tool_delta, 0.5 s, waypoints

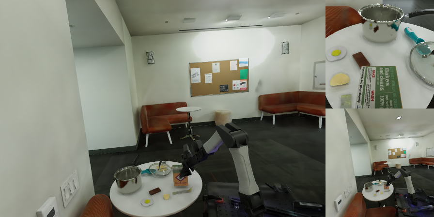R 66 567 993, -89 44 10, 9 -4 100, 47. Camera 647, -1 14 99, 100 9 0

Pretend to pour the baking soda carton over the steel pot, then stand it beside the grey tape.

R488489501505500506482
